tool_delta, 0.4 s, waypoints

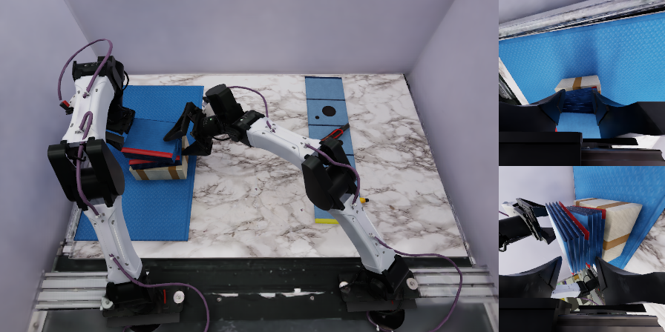R -202 715 481, -88 46 10, 45 89 -4, 71. L -371 723 502, -38 93 -1, 12 6 99, 54. Camera 851, 0 87 49, 100 0 0

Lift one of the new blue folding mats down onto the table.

R502496498500501502499 L483502468494493500499
